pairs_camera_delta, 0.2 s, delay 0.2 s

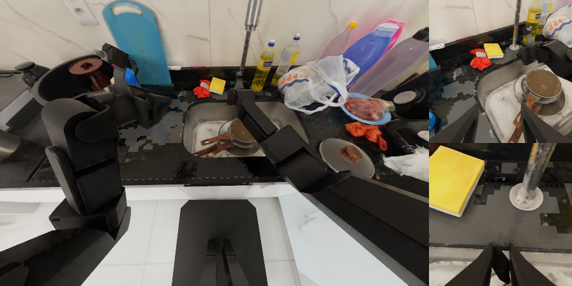R 104 -241 623, -4 -38 92, 100 -5 3, 17. L -142 -119 321, 45 -50 74, 87 43 -24, 45. Base. Camera 451, -1 -50 -87

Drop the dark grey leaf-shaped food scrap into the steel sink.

R: position x=-2 y=-4 z=-8 rotation rx=+1.2 ry=-0.4 rz=+0.0 grip=-4 | L: position x=+0 y=+0 z=+0 rotation rx=+0.1 ry=+0.0 rz=+0.1 grip=+1 | base forward=+0 left=+0 turn_left=+0.0
